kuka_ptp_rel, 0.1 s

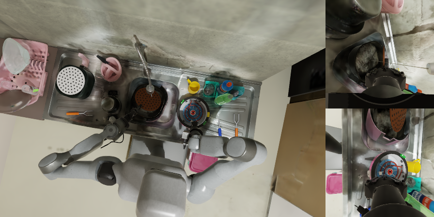R joints 74 68 -140 143 83 -23 27, 329 -185 95, 40 3 -92, 92 5 40, 0. L joints 101 -20 -25 -131 -138 -12 -12, 370 177 97, 73 -42 -54, 47 -26 84, 5. Camera 263 3 1490, 8 2 -100, 20 -98 0

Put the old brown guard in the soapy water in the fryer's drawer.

R: PTP_REL {A1 -0.03, A2 -0.03, A3 0.05, A4 -0.01, A5 0.01, A6 -0.04, A7 0.00}
L: PTP_REL {A1 -2.88, A2 -2.48, A3 3.44, A4 2.39, A5 2.10, A6 0.96, A7 0.27}
L: GRIP(0.0)
